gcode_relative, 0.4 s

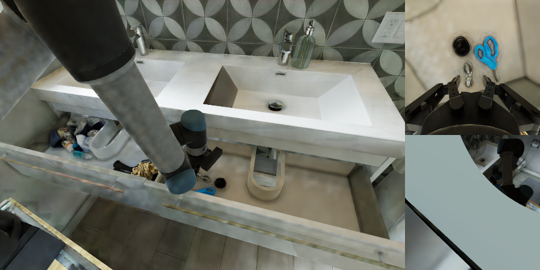R 451 -315 -229, 0 1 -100, -94 35 0, 59. Camera 28 -505 445, 66 26 -70, 30 -95 -6

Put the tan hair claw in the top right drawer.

G91 G1 X9.1 Y46.6 Z65.3 A2.6 B-3.7 C-6.8 S58.8
